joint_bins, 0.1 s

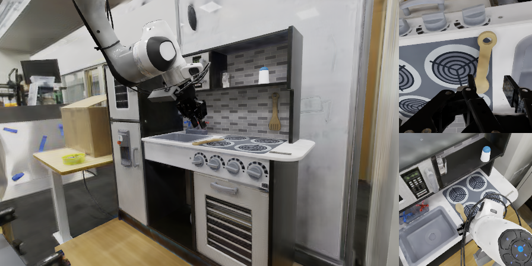R joints -3 23 -3 -120 -17 170 23, 690 -70 73, 45 -12 -88, 25 97 0, 40. Camera 109 -468 146, 82 56 -15, 56 -83 -3

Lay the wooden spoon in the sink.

128 135 128 133 129 130 128 113
